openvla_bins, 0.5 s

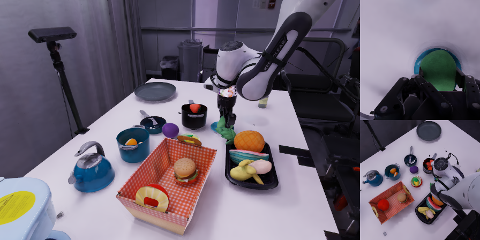R 192 8 899, 9 70 71, 22 68 -70, 58. Camera 494, -1 -87 -50

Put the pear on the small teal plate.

128 128 129 128 129 128 227
